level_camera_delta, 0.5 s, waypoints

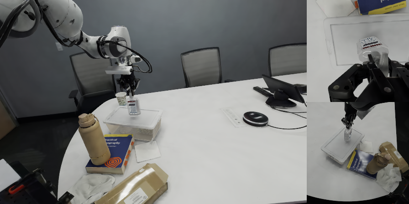R -165 362 835, 0 100 0, -93 0 36, 24. Camera 634, -5 46 89, 99 10 0

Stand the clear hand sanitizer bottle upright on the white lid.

R496497499500500501476
